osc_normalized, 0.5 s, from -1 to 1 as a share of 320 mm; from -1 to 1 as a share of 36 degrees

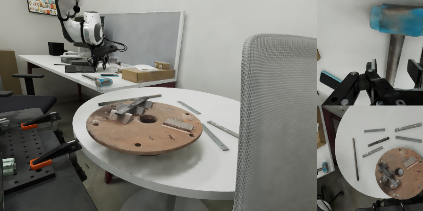R 523 643 96, 22 29 -93, -95 -14 -27, 48. Camera 150 -499 298, 57 75 -34, 81 -58 9

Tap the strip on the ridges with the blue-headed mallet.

[-0.011, 0.032, -0.115, 0.000, 0.000, 0.000, -0.15]
